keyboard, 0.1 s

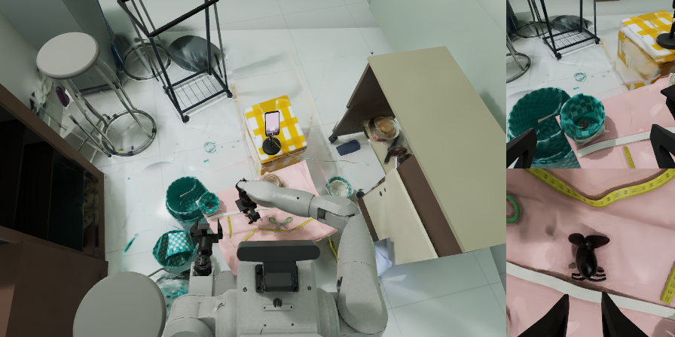R -30 1427 407, 10 97 -21, -90 0 -44, 27. L -210 1268 312, -2 36 93, 100 3 1, 89. Camera 1511, -1 91 41, 100 1 0

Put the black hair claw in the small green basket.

L> x1
